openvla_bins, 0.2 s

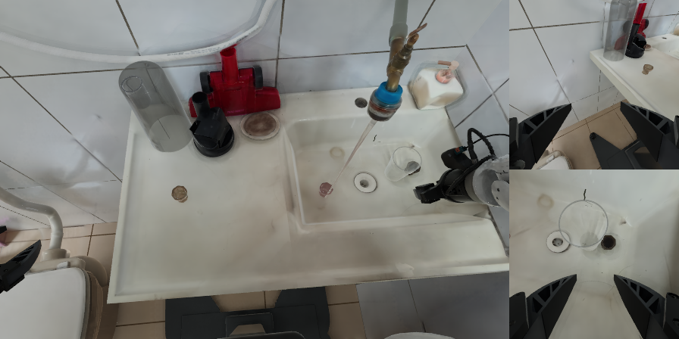R 428 49 696, -4 9 100, 94 -33 7, 60. L -443 130 532, 28 -43 86, 94 31 -15, 90. Camera 629, 0 -44 -90

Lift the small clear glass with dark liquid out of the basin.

128 121 121 123 125 100 171 128 128 128 128 128 128 255
